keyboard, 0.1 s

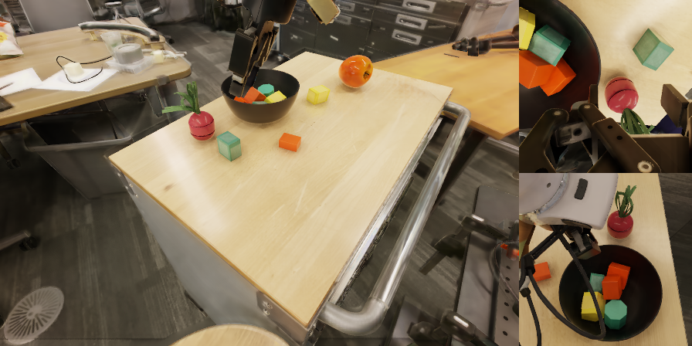R -35 203 427, -35 93 -6, -27 -17 -95, 62. Camera 313, -2 70 71, 100 2 0

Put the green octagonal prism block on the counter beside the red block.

> d2 w7 e4 l1 x1
